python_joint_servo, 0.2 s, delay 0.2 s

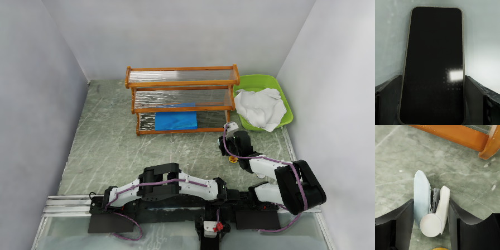R joints 19 72 15 20 -3 -2, 276 -202 26, 74 30 -60, 38 -92 1, 39. L joints -90 134 92 -58 65 101, -136 -98 18, -91 6 -42, 6 100 0, 78. Camera -186 9 956, 53 -3 -85, -2 -100 2
right.servo_j([0.331, 1.262, 0.257, 0.349, -0.052, -0.039])
right.gripper.move(0.039)
left.servo_j([-1.563, 2.335, 1.607, -1.017, 1.139, 1.754])
left.gripper.move(0.078)

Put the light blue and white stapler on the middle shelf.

right.servo_j([0.331, 1.087, 0.419, 0.028, -0.051, -0.038])
right.gripper.move(0.037)
left.servo_j([-1.573, 2.258, 1.672, -1.179, 1.107, 1.760])
left.gripper.move(0.037)
